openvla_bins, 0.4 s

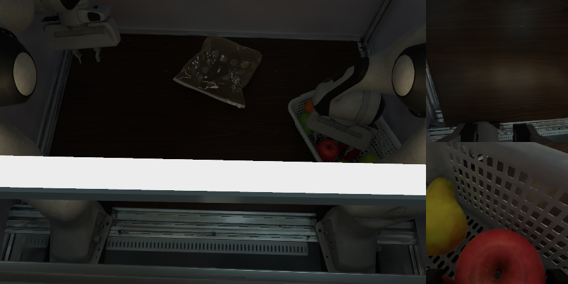R 379 12 1218, -17 78 61, -87 -40 27, 78. L -357 -241 1095, 9 81 58, 100 -5 -8, 27. Camera 1150, 2 -45 -89

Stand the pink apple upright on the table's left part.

127 128 128 128 128 128 255 128 128 128 128 128 128 89
